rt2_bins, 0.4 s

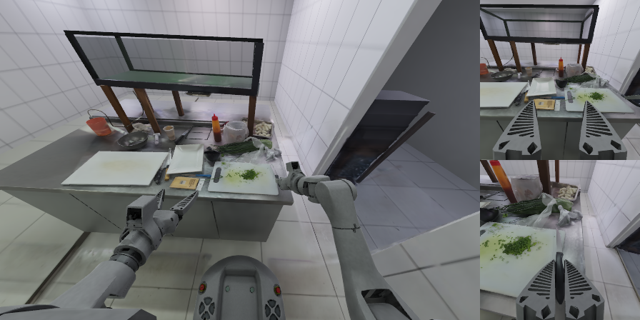R 570 -200 57, 69 10 -71, 15 -99 1, 21. L 354 252 215, 93 -2 -37, -1 -100 2, 119. Base. Camera 65 27 654, 74 0 -67, 3 -100 2

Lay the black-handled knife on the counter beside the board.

0 121 103 111 130 130 92 255 128 128 128 128 128 128 3 128 128 128
